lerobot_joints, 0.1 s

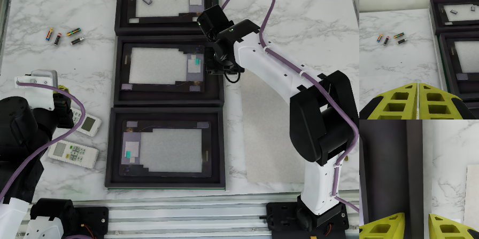R joints 30 119 93 -51 7 29, 405 -105 53, 25 0 -97, -4 -100 -1, 22. L joints -3 42 34 -21 0 1, 285 278 204, 87 -8 -48, -10 -100 -1, 0. Camera -1 -2 856, 30 2 -95, -2 -100 -3
{"right_j1.pos": 30.1, "right_j2.pos": 119.4, "right_j3.pos": 93.0, "right_j4.pos": -50.6, "right_j5.pos": 6.8, "right_j6.pos": 29.4, "right_grip.pos": 24, "left_j1.pos": -3.4, "left_j2.pos": 41.9, "left_j3.pos": 34.3, "left_j4.pos": -21.1, "left_j5.pos": 0.1, "left_j6.pos": 1.1, "left_grip.pos": 0}

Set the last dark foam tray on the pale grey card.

{"right_j1.pos": 30.1, "right_j2.pos": 119.4, "right_j3.pos": 96.5, "right_j4.pos": -54.9, "right_j5.pos": 7.0, "right_j6.pos": 28.5, "right_grip.pos": 24, "left_j1.pos": -3.4, "left_j2.pos": 41.9, "left_j3.pos": 34.3, "left_j4.pos": -21.1, "left_j5.pos": 0.1, "left_j6.pos": 1.1, "left_grip.pos": 0}
